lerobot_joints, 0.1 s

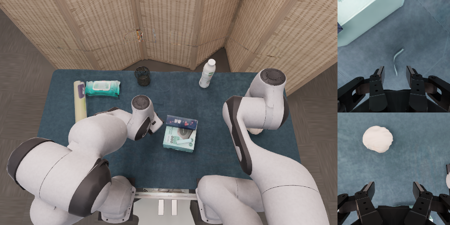R joints -7 -40 -6 -155 -13 115 49, 316 -355 289, -2 -14 -99, -98 18 0, 66. L joints -15 -5 -11 -163 -3 158 65, 326 97 78, -1 0 -100, -74 68 0, 38. Camera 28 -9 1103, 35 0 -94, 1 -100 1
{"right_j1.pos": -7.2, "right_j2.pos": -40.4, "right_j3.pos": -6.0, "right_j4.pos": -155.3, "right_j5.pos": -12.7, "right_j6.pos": 115.1, "right_j7.pos": 48.9, "right_grip.pos": 77, "left_j1.pos": -15.1, "left_j2.pos": -5.5, "left_j3.pos": -10.5, "left_j4.pos": -163.5, "left_j5.pos": -2.9, "left_j6.pos": 157.8, "left_j7.pos": 64.7, "left_grip.pos": 45}

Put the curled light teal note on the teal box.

{"right_j1.pos": -7.2, "right_j2.pos": -40.4, "right_j3.pos": -6.0, "right_j4.pos": -155.3, "right_j5.pos": -12.7, "right_j6.pos": 115.1, "right_j7.pos": 48.9, "right_grip.pos": 77, "left_j1.pos": -15.2, "left_j2.pos": -5.4, "left_j3.pos": -10.7, "left_j4.pos": -163.4, "left_j5.pos": -2.7, "left_j6.pos": 157.9, "left_j7.pos": 64.2, "left_grip.pos": 45}
